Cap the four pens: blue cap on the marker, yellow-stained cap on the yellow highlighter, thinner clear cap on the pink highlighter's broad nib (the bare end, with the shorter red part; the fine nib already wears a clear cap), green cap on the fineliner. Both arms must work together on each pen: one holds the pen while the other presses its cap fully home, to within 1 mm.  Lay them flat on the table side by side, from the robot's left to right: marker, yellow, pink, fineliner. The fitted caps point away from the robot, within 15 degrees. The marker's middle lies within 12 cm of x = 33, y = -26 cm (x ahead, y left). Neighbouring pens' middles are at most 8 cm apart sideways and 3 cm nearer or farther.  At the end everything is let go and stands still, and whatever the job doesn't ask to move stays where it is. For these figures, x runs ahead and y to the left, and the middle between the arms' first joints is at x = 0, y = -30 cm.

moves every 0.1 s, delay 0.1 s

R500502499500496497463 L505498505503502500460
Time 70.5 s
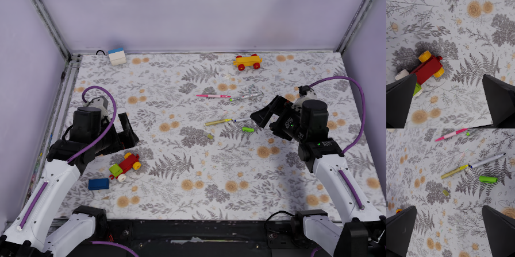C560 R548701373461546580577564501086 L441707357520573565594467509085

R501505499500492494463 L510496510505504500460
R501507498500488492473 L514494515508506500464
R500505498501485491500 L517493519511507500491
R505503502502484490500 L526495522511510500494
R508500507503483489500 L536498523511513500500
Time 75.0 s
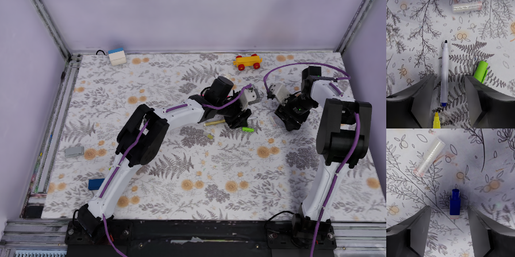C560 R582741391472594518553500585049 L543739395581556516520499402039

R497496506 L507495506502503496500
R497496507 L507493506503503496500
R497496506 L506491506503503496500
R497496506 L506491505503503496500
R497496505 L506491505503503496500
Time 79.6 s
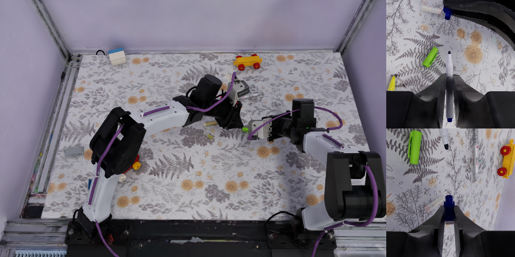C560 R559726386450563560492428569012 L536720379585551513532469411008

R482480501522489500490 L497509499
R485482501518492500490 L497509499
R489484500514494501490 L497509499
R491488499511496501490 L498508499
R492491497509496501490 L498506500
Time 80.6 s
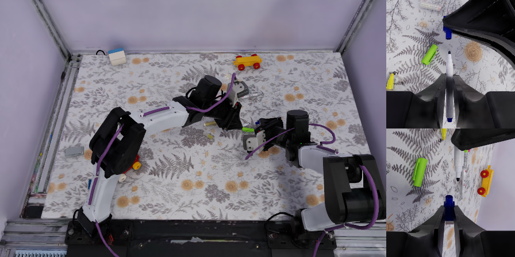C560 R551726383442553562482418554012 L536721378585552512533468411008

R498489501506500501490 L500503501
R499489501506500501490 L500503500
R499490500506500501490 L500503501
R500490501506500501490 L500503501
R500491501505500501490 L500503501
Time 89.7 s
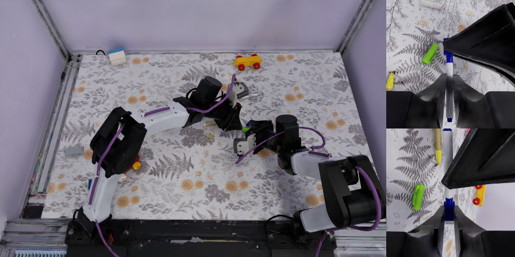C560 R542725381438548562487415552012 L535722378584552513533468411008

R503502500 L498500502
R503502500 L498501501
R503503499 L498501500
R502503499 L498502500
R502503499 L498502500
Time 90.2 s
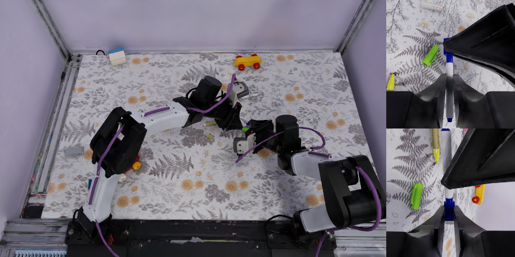C560 R542724381439547564488415551012 L536722379585552513533468411008

R501503499 L498501500
R501502499 L498501500
R502502499 L498501501
R501502499 L498501501
R501502499
L498501501
R501502499
R501502500
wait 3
R500504497499500499515
R500506496497499499515 L499500501
R506507491495501499514 L499499505500497500493
R510503489494502500500 L502496507502496500493
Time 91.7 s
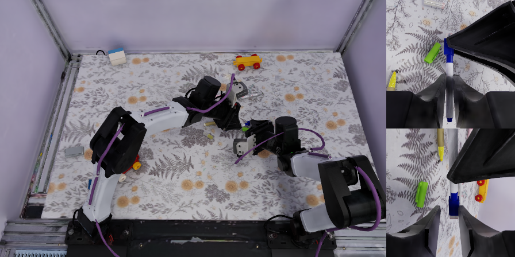C560 R543726380441549564488416553026 L535722379584553513534468412008

R515496488494505501500 L501495506504491500493
R520491489493508502500 L499494503505486500493
R516489496494510504500 L492496494505482500493
R511490500493511504500 L488495487505479500493
R506496504492510504512 L485495484506477500493
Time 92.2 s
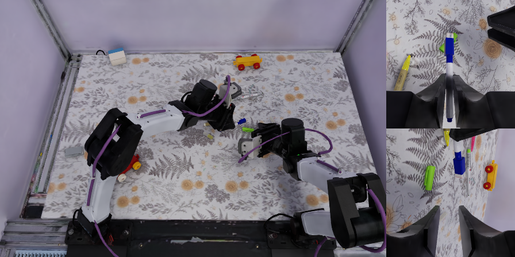C560 R548725377446553565492419559026 L529725382578557525547472417008

R503496508492511504512 L486495483507476500493
R501489514494511505509 L484496486508475500493
R500487516495511505500 L482497488507474500493
R499489516494511505500 L481499488507474500493
R500492514494511505500 L480499487507474500493
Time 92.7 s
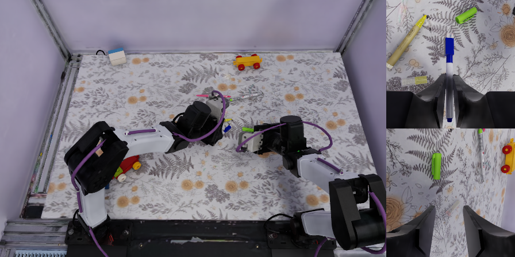C560 R553727376456560566506428569038 L517727373562560551573481434008

R500493514493511505500 L479500486507474500493
R500492514494510505500 L478501485507473501493
R499492515494510504500 L477502485507473501493
R498492515494510504500 L476503485507472501493
R498492515494510504500 L474505483506472502493
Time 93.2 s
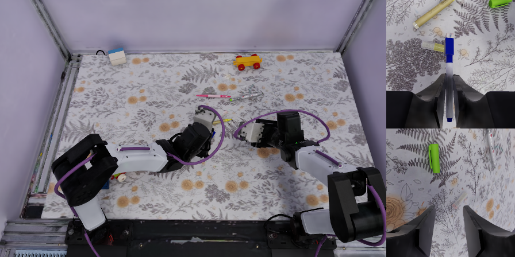C560 R555728378464567565519437575038 L506729366540559570590490457008

R498492515494511505500 L471507482506472503493
R499493515494511505500 L472510481505473503493
R499493515493511505500 L472513482505473504493
R500493515493511505500 L484517486505477504493
R501493514493511505500 L495520490505481504493
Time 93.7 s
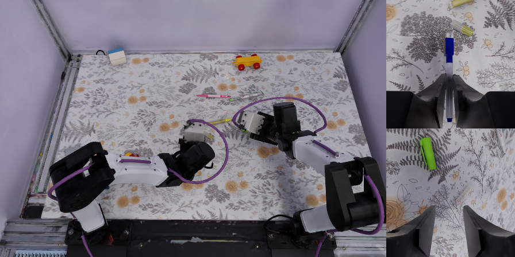C560 R557729380472573562532446578038 L497731360516554582599494485008

R501493514494512505500 L501524494503487505493
R501494513493512505500 L503524496502492504493
R500494514493512504500 L501518497502495503493
R500494515493511504500 L502513497502497503493
R501494514494511504500 L503511497502498503493
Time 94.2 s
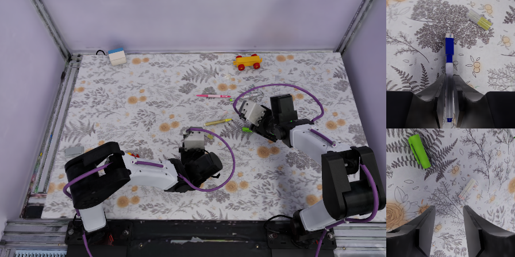C560 R559730382479579557546456578038 L495736359503553585600497498008

R501495513493511505500 L504510497501499503493
R501496513493512505500 L505508496
R502495514493512505500 L505507496
R503496514493512505500 L505507496
R503496513493512505500 L505507496
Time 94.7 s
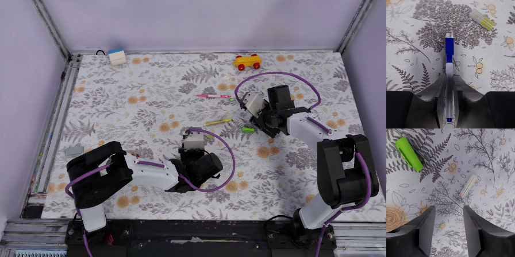C560 R560731384484584551557465575038 L495737359502553585600497500008

R503496513493512504500 L502508495500501504519
R502496513493512504500 L497507496499500505519
R502496513493512504500 L499494498499502504517
R503497513492512505500 L504482500499504503500
R504497512492512505500 L512469503500510500500
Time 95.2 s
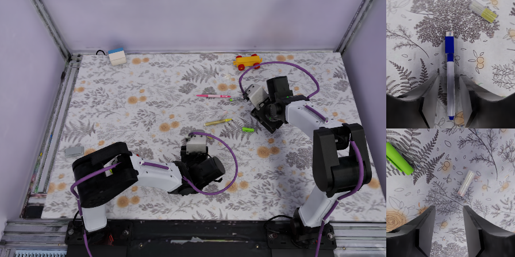C560 R562732386489590543570476568038 L495739358500553585600502499025

R503497511493512504500 L519457505501516497500
R501497509495509504500 L518460504501517496500
R500497509494509504500 L519468514501521496500
R501497511494509504500 L516481523500525498500
R503497513493511504500 L514493534500529501526
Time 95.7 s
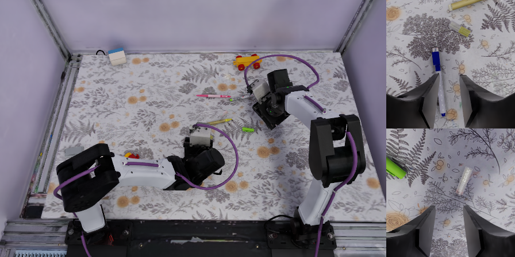C560 R564733387492593536578483560038 L500728359511551585599499487025

R503497512493512504500 L514497538500532501526
R503498510492512504500 L519497539501535500518
R503498510492512505500 L523501539501537500500
R503499511492512505500 L526504538501537501500
R502499511492512505500 L530500539501538500500
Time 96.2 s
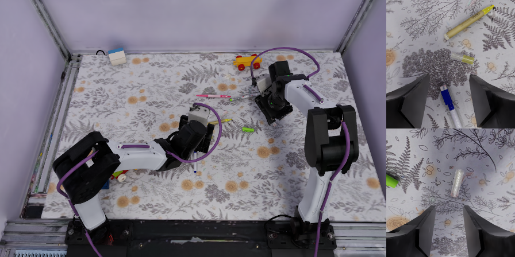C560 R565733390494596528586491550038 L500729375530554578593501463051

R501502511493512505500 L532493540502538498500
R498504510493511505500 L530491540502538497500
R498508510495509505500 L527494539502538497500
R497510510496507504500 L524499535500537498500
R497511508498504504500 L522503531499537499500
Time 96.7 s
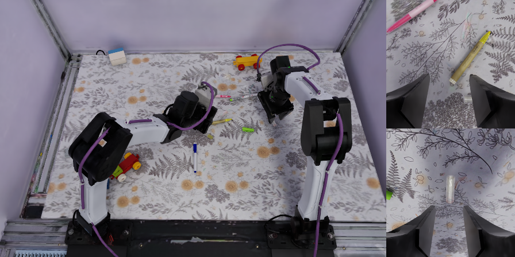C560 R567736393496598519593497536038 L506731395555556562575501434051

R496511508499502504500 L520504529498538499500
R497509507500501503500 L519503527498538499500
R497508506501500503500 L517502526497537499500
R496507511501500503500 L516502523498537498500
R496507514502499503500 L515501519498536497500
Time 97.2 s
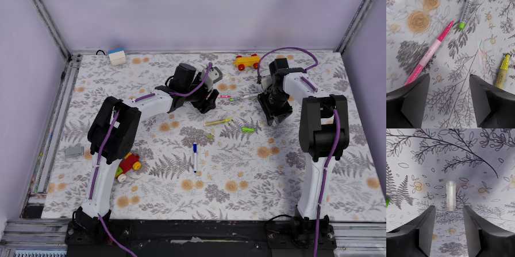C560 R567740393496599516594498533038 L512732414571557541550500413051

R496506513501499503500 L510502504498529497500
R496502514503499503500 L507504497498528497500
R496497516504499503500 L505505493498527497500
R496496515504499503500 L508502501501525495500
R496496515504499503500 L505505502502521494500
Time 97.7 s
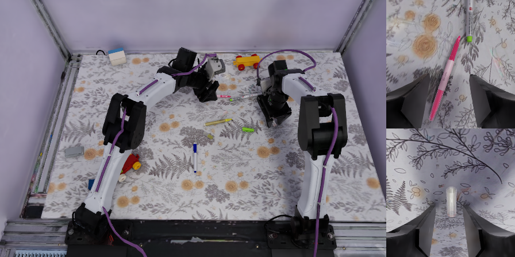C560 R567742392497599514595499533038 L516733423579557521525501403051

R496496514504499503500 L501506495500516495500
R497497512503499503500 L501507491499513495500
R497499507502499503500 L503504490499510495500
R499501504 L504501492500509494500
L504502492499508494500
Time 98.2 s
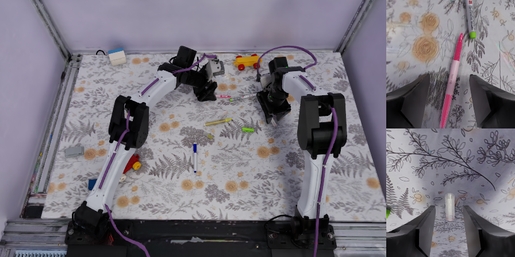C560 R566741396495598517595499533038 L516737424580558514516502401051

L503505492498507495500
L503507491498507495500
L504506493498507495500
L506505495499507494500
L506503495499507494500
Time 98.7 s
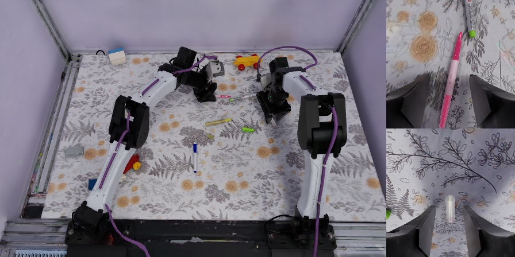C560 R566742396493598517594501533038 L516738424580558513515501401051

L506500495500507494500
L507494496501507494500
L506493496501507494500
L506494496501507494500
L506494495500507494500
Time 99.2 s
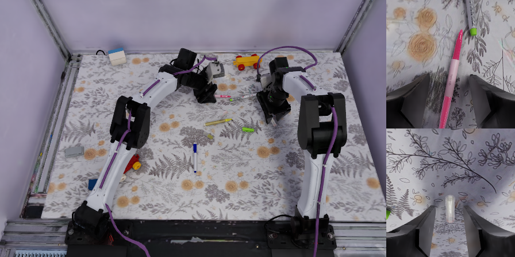C560 R566742396493598517594501533038 L516740424580558512515501401051

L505495495500506494500
L504496495500505495500
L502497497499503497500
L500498498
hold
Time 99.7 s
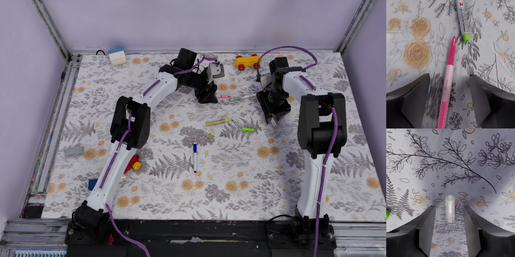C560 R566742396493598517594501533038 L518739423584554508509500400051

hold
hold
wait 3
R500503501500500500495 L499507502501500500494
R500507503501500500495 L497513504501500500494
R500508502500500500486 L497516504501500500481
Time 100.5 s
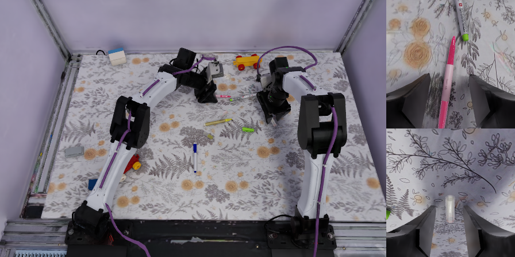C560 R566742396493598517594501533037 L517738423584554507509500400050

R500510501499500500490 L497519502499500501484
R500509498498500500470 L497516500499500501460
R500507497498500500476 L499512499499500501469
R500507492496500500485 L497513497497499502481
R500506487494501500491 L496514494496499503491
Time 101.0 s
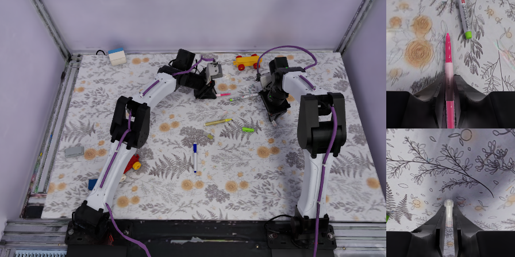C560 R566742397493598518594500533010 L517740424585552507508501400010

R497494489495503502491 L497497499497497502491
R494481491496505504491 L499480503499496501491
R488468496500511509491 L497465501499494499491
R483458502504516513491 L496450499500491498491
R474458501505519517491 L490447490499489497491
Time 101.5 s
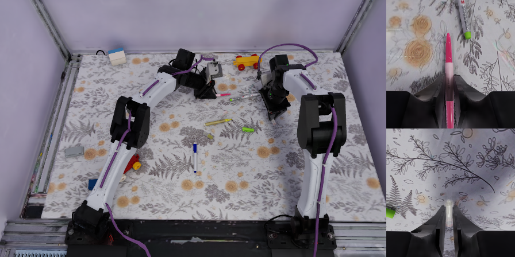C560 R566740397492598517595502531010 L517740423585553507509499400010

R467457501507521518491 L487442485500487496491
R462463501507521520491 L485445483502486495491
R460471500507522520491 L485453484502486495491
R458480497506521521491 L484464484501486496491
R456485496504521521491 L483471483500485497491
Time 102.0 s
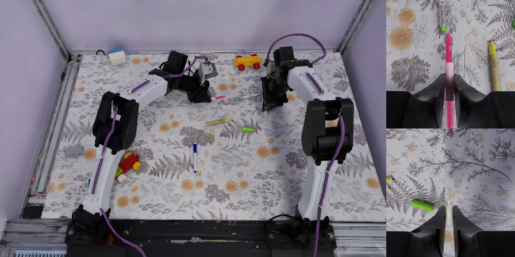C560 R557728399479593529598519507010 L511730412584552512519491402010

R456484498505521521491 L482473482499485497491
R457481501507522521491 L482471482500485497491
R459479501508522521491 L483468484501485496491
R459477503508522521491 L483468484501485496491
R459477504508521521491 L482471482500485496491
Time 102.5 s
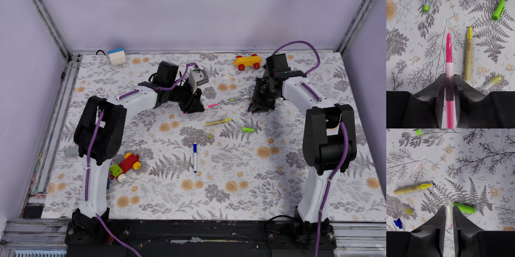C560 R544726398470587539591539484010 L504727400583553518531483406010

R460478504508521521491 L482473482500485496491
R461479503508522521491 L481475481499485497491
R462479503508522521491 L481476481499485497491
R463477504509523521491 L481476481499484497491
R465477505509523520491 L480478480499484497491
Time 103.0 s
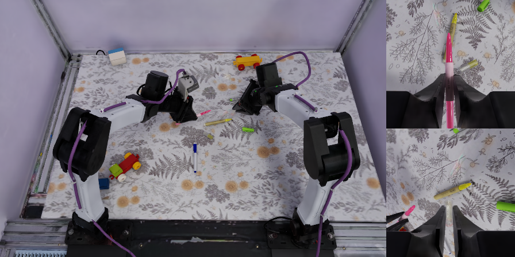C560 R530723398464577552575557467010 L497722389581553526542478412010

R467476506509524520491 L481479479499484497491
R468476507510524521491 L482480479498485497491
R470478503509523519491 L486481483499486497491
R474481500508520517491 L490483488499487497491
R479481499508517515491 L494486493500489497491
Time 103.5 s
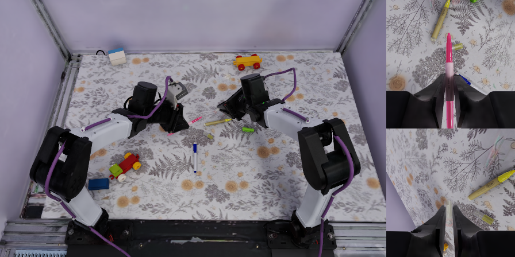C560 R519720397463568564555571456010 L490718379578553533552473419010

R485484498507513512491 L498490497501491498491
R491487496506510509491 L500492500501492499491
R494489495505507506491 L502492502502494499491
R495491494504505505491 L503491502502495499491
R494492493504504504491 L502491502503495499491
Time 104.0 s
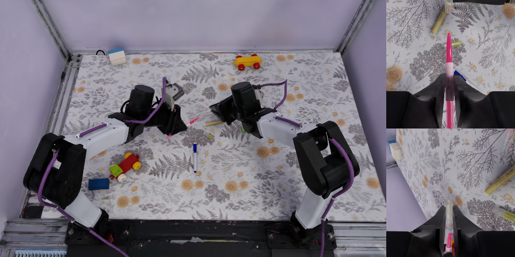C560 R512719396465562570541578452010 L488717376576553537558470424010

R495493492503504504491 L502490503503495499491
R495493492503503503491 L503490503503496499491
R495492492503502503491 L503490504503496499491
R497491495504502502491 L503491503503497498491
R499492496504502502491 L502493503503497499491
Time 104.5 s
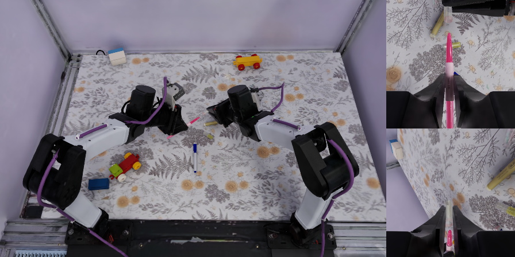C560 R509719394465561571539578452010 L489716376576553539559470425010

R500492496504502502491 L502493503503498499491
R501492496503502502491 L501494502502498499491
R500492496503502502491 L501494502502498499491
R500492496503501502491 L501494502
R500493497503501501491 L501496501
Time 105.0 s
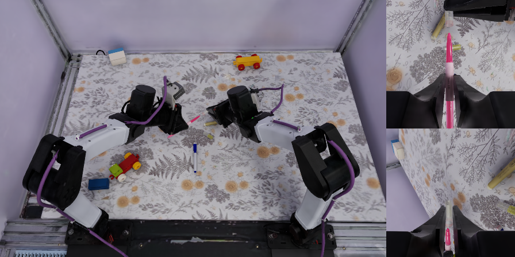C560 R509719394465561571538579452010 L489716377576552540560470426010

R500495499
hold
L499502500
R501502500
R500502499
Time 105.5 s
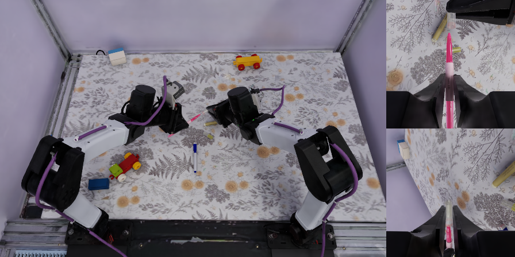C560 R509717393465558574537581454010 L490714377575551542561471426010

R500502499
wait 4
R498500501
R496499502 L500500500
R496499501
R496499501
R497499502
R498499502
R499499503
R499499503
R499499503
R498499503
R498499502
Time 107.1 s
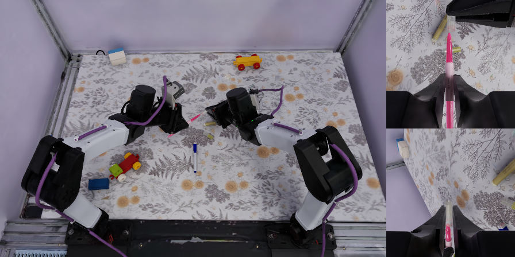C560 R508717392465558574537581454010 L489714377575551542561471426010

R499500502
R500503500
R500504500
R500504500
R500503500
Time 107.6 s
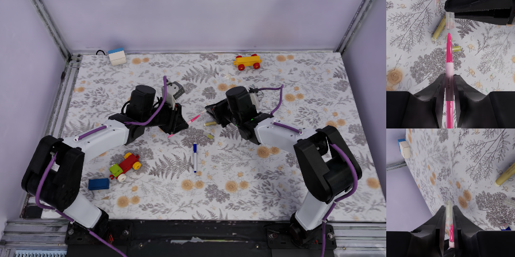C560 R508716393465558574537581454010 L489715377575551541561470426010

hold
hold
hold
hold
hold
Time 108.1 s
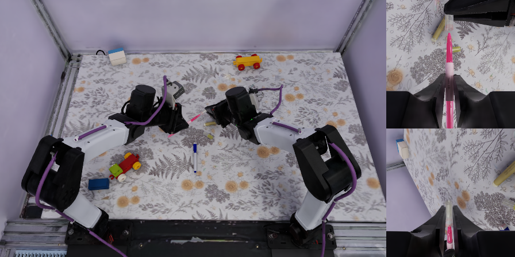C560 R508717393465559573537580454010 L490714377575551541561471426010

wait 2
R499499499501499500491
R497499498
R496499497
R495499497
R495499497
R497499498501499500491
R498499498
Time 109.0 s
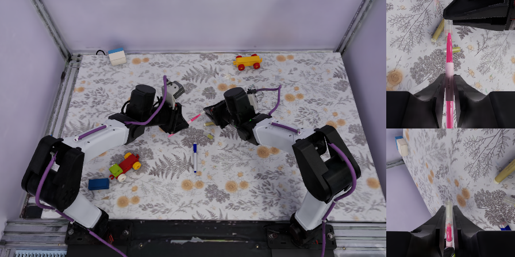C560 R507717392464559573538580454010 L490714377576551541560470426010

R498499498
R498499498
R499499499
hold
hold
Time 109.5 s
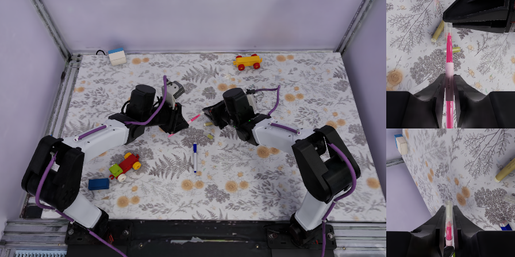C560 R506717392464558573538580454010 L490714377576551541560470426010

hold
R500500498500501500491
R499500497500503500491
R497500495
R496500494
R492500490499501501491 L501498502502500499491
R489500487498499502491 L502495503503500498491
R479499478497495504491 L505489506506500497491
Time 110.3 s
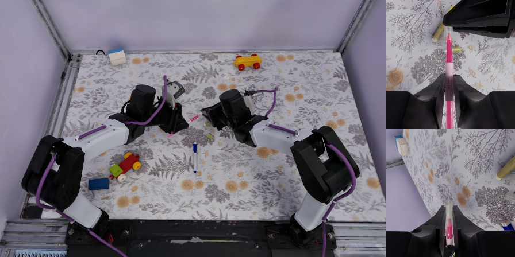C560 R504717391466558574538580454010 L489714377575551542561471426010

R471499470496491505491 L507483509508501495491
R469499467495489505491 L509479511510501494491
R471499467495488505491 L511473514512501493491
R466499461494483506491 L514467516514502492491
R469499464494485505491 L513470515513502493491
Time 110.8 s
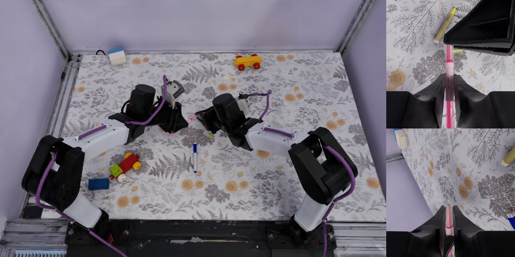C560 R499716387464558573538581455010 L489714378575551543561471426010

R475500469495487504491 L512473513511502494491
R481500475496490503491 L509478510509501495491
R487500481497493502491 L507483508507501496491
R491500485497495502491 L505486507505501496491
R494500488498496502491 L503489506504501497491
